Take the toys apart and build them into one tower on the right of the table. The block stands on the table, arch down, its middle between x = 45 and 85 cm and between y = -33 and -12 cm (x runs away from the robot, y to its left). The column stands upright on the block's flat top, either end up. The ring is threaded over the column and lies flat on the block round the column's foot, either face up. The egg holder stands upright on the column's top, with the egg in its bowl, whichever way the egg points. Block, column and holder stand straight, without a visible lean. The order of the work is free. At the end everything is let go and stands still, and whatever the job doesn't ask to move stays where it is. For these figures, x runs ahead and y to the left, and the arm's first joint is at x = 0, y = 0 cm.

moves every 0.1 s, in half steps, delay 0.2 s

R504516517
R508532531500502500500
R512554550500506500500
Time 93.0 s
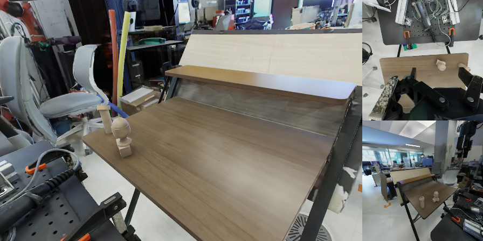C527 R448487334497600497433501574088e364399255

R514570562500510500500
R512578566502512500500
R512582566502512500500
R512582564502514500500
R512582564502514500500
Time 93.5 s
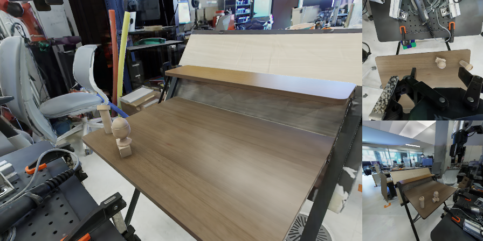C527 R450498343498600497435501576088e371397262

R508560549502512500500
R506562547502512500500
R508564549504514501500
R511572558504516499500
R508556545504514501500
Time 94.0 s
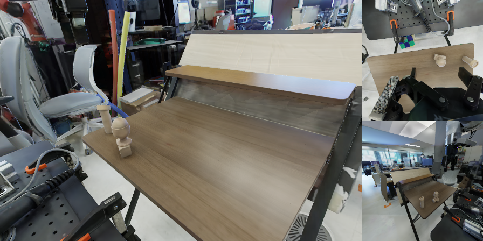C527 R452510351499600497439502580088e380395272

R506562547502514500500
R510566550502514500500
R511576556504516501500
R510560546502512500500
R511566544502512500500
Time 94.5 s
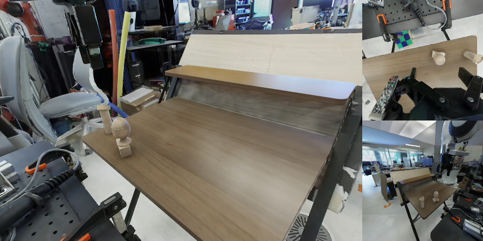C527 R453524359500600498446501584088e388396281

R514570544502512500500
R514574546502512498500
R513564538500510498500
R512560532500508498500
R511552526500506498500
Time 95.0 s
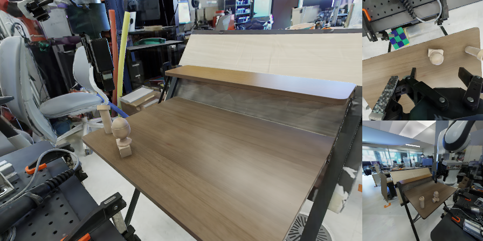C527 R454537365499600500452500587088e397399291

R511544522500506498500
R510538519
R510532517
R510526515
R508522513499504496500
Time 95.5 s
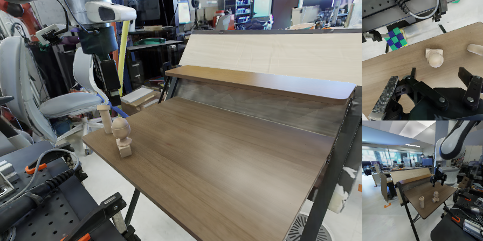C527 R455546368498600500454499589088e403402297

R509520511
R509520511
R509520511
R509514509
R509508507
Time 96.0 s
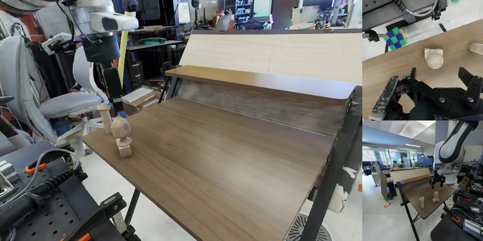C527 R455549369499600500455500589088e405404300

R509504505
R509500505
R508500503
R506500501
hold
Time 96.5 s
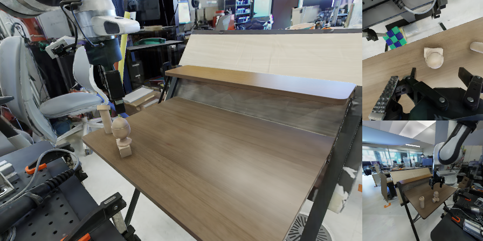C527 R456550370500600500455500589088e406405301

hold
hold
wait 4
R492526499500502500500
R488548498
R484556498
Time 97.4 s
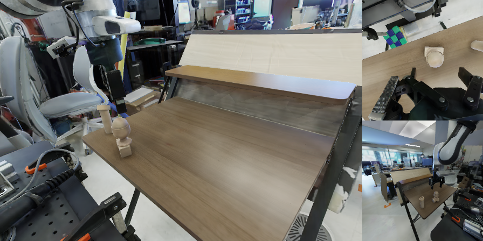C527 R456551370500600500456500590088e407406302

R486558496500504500500
R491552495
R495542493
R497534494
R497526496
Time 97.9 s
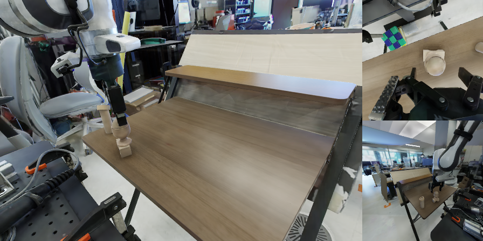C527 R455561370500600500457500590088e410409307

R498518498
R498516498
R500516498
R500518498
R500518500
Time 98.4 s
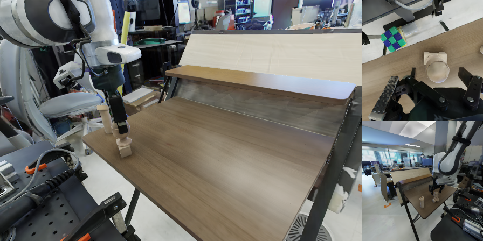C527 R454565370500600500457500590088e412411309

R500514500
R500508500
hold
hold
hold
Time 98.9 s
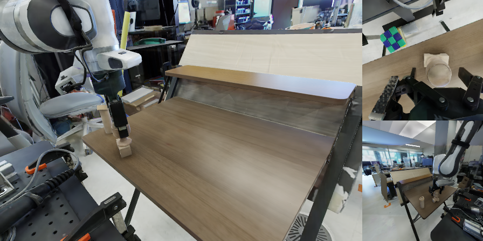C527 R454567370500600500457500590088e413412311

hold
R500498500500500500460
R500500500500500500460
R500500500500500500460
R500500500500500502460
R500500500500500502460
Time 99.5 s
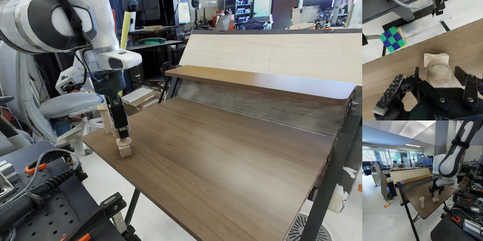C527 R454567370500600500457500591066e413412311

R500500500500500502460
R500500500500500502460
R498500498500500502460
R498500498500500502460
hold
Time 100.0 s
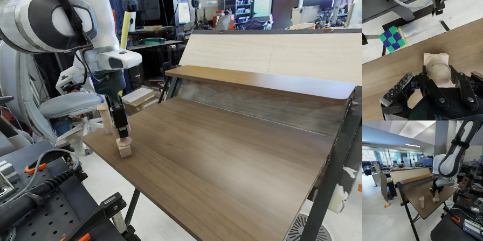C527 R454567370501600500457500591049e414412311

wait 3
R500482500
R500466500
R530458502
R556454505
R558460503
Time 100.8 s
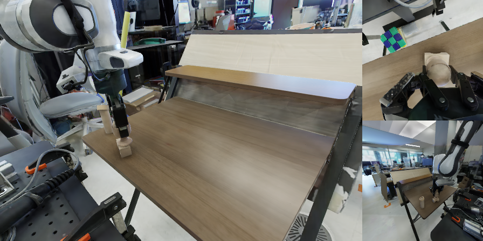C527 R456566370500600499458501591049e414412310

R570472505
R574482505
R581490510
R589504513
R593514514
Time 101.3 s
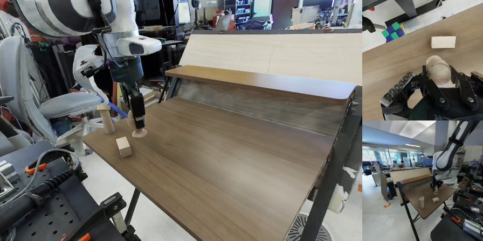C527 R468561370500600499458501591049e416412308

R593520514
R591530516
R583534515
R571536515
R549528512
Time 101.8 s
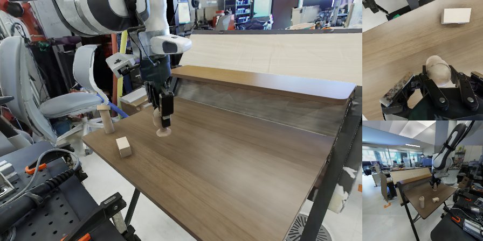C527 R486563370500600500458500591049e424418309

R533530512
R521530511
R513530510
R511526507
R511522505
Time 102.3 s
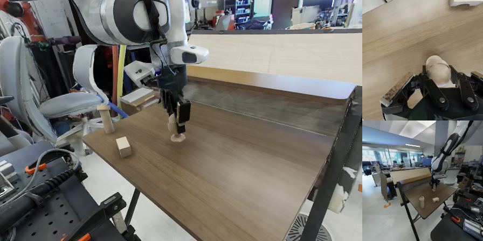C527 R492569371499600500458500591049e430425312

R511520505
R511518505
R509518505
R509516507
R509512507
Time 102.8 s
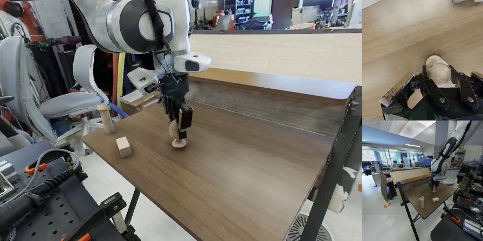C527 R493573371498600499458500591049e432428313

R509506507503498494490
R509504507503498494490
R507504507503498494490
R507504505503498494490
R507504505503498494490
R503504504
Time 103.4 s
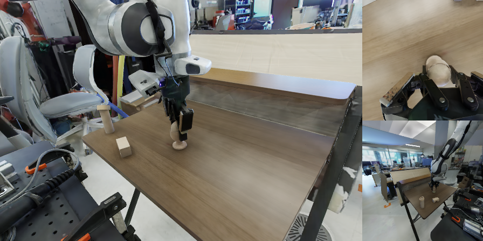C527 R493574372498600499458500591049e432428314

R501504504
R500504502
R498504502
R496504499
R496504498
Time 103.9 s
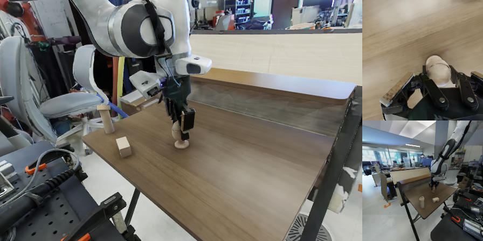C527 R494574372500600500458500591049e432429314

R494504497
R496504498
R496504498500500502516
R496504498500500502516
R496504498500500502516
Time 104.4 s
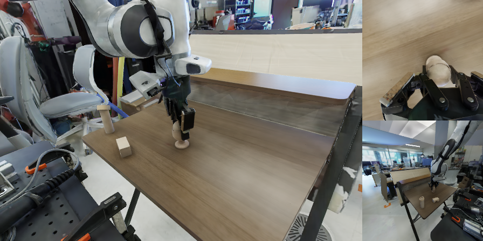C527 R494574372501600500457500591049e432429315

R496502498500500500510
R500496500
R500492502
R500490500
R500490500
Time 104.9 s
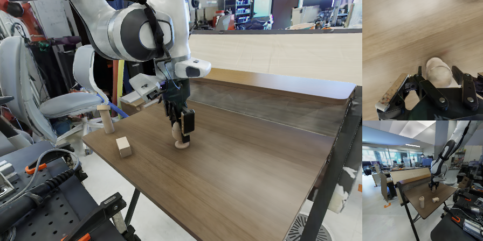C527 R494576372500600500457500590065e432429315

R500490500
R500492500
R498492500
R496496498
R496478498498500502523
R494460497498500502523
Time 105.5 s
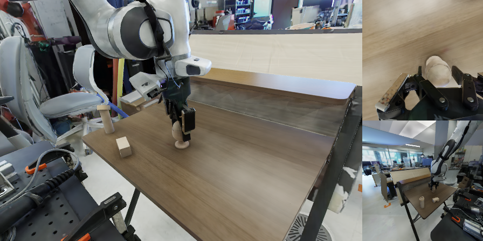C527 R494575372501600500457500590065e431428314

R494430497498500502520
R493408495498500502511
R469412492
R445426491
R415456489
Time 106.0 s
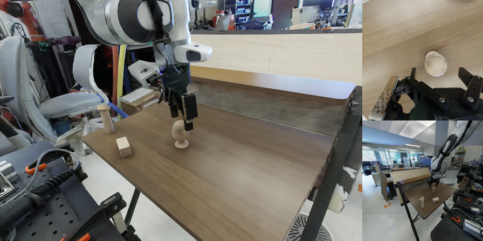C527 R495564373502600501457500590088e428423312

R397480489
R393492488
R396502491
R400506493
R406508494
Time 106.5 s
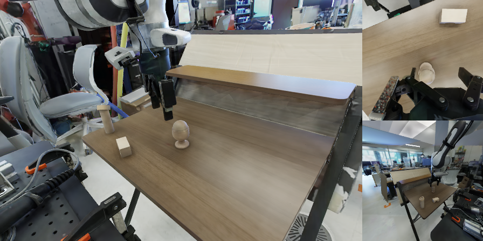C527 R479559372500600499455501590088e420415309

R408516494
R412522495
R420524496
R442520497
R460524499
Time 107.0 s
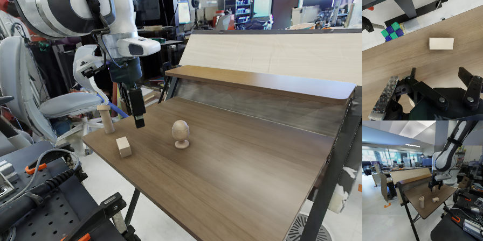C527 R463562371499600499456501590088e415412309

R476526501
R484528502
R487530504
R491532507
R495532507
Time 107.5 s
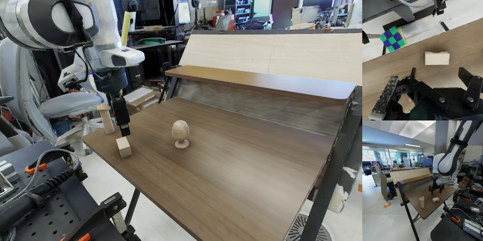C527 R455567369499600500457500590088e413412311

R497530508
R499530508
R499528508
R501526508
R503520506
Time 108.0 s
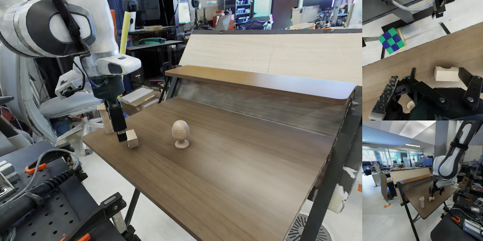C527 R452570369499600500457500590088e414414312

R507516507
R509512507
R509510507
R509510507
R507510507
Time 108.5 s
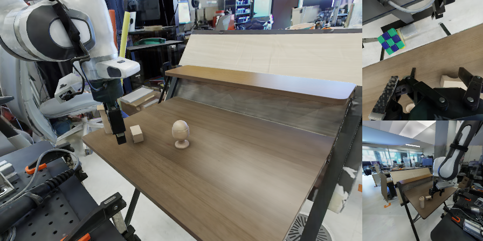C527 R452572369499600500457500590088e414414313

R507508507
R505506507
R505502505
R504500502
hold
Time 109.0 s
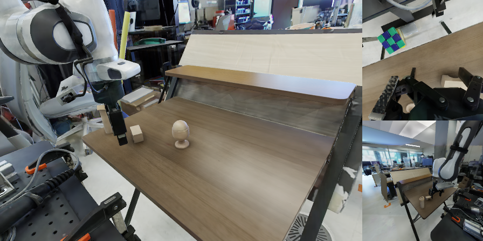C527 R452573370500600500457501591088e415415314

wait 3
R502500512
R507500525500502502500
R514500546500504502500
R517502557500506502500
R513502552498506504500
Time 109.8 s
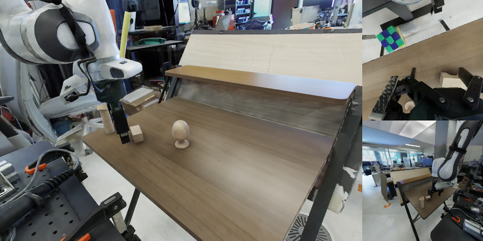C527 R454572373501600501458500591088e415416315

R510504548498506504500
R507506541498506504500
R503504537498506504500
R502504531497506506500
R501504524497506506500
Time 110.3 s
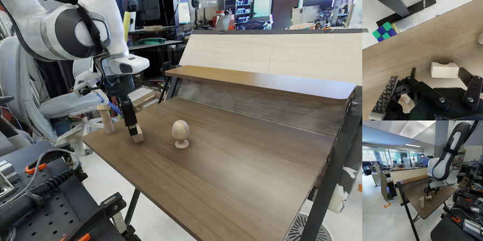C527 R457572381502600501460500592088e416419318

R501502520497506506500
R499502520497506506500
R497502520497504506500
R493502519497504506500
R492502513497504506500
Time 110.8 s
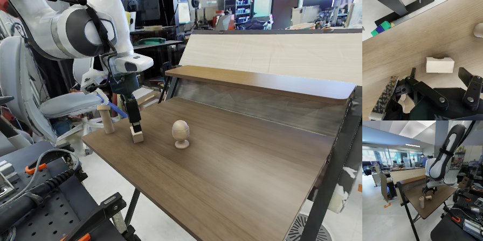C527 R460573386502600500462500592088e417421320

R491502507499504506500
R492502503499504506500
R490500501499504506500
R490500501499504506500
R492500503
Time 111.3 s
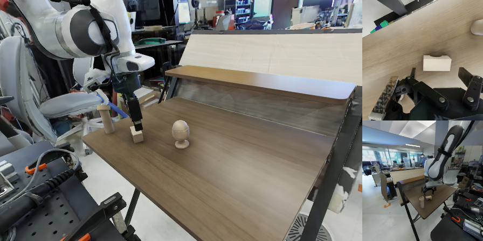C527 R460573387502600500462501593088e417422321

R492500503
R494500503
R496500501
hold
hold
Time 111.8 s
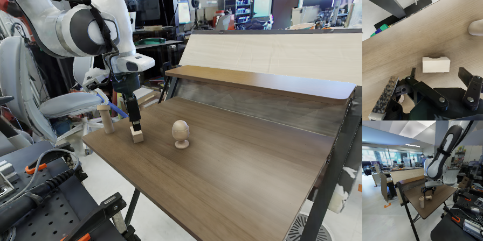C527 R459573387500600500464500593088e417422321

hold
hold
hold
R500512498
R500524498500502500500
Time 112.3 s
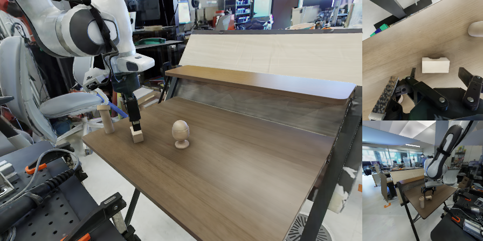C527 R458573387500600500463500593088e417422322

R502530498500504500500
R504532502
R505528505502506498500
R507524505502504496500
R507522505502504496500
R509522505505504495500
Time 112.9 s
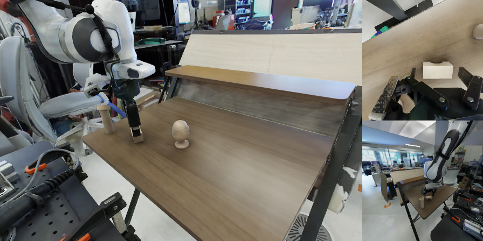C527 R457577387498600498464501593088e418425323

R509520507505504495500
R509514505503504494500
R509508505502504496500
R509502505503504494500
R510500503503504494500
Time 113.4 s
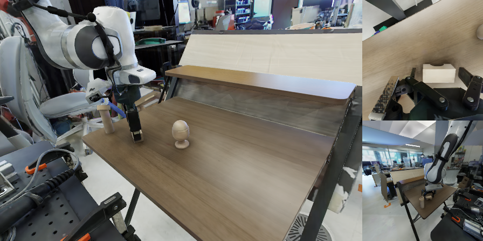C527 R457581387498600498464501593088e419427325

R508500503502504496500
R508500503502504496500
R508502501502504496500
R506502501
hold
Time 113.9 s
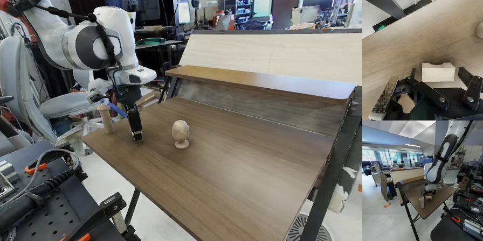C527 R458581387499600499465500594088e420427325

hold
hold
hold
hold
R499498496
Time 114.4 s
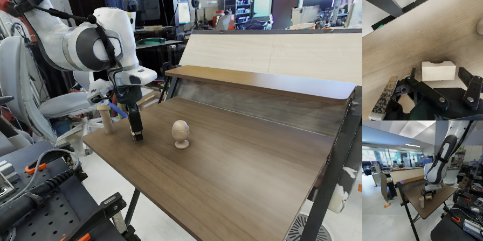C527 R459581388500600500466500594088e419428325

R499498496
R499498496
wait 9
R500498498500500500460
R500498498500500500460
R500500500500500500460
